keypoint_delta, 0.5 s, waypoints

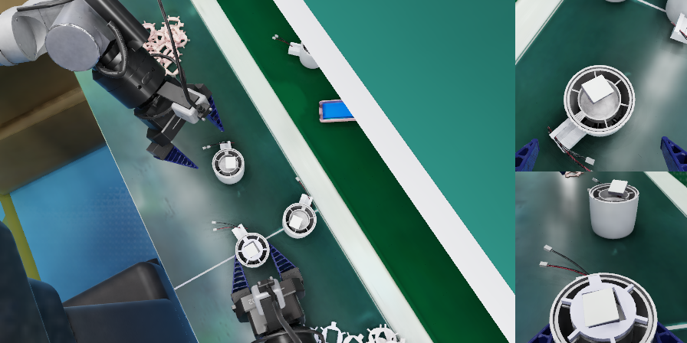R -8 707 68, -35 31 89, 93 -1 37, 60. L -94 661 259, 58 74 -35, -52 0 -85, 87. Camera 745, 0 95 30, 100 0 0

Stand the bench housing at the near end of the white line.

R499501499510502504490502496 L533539481497500496501500504
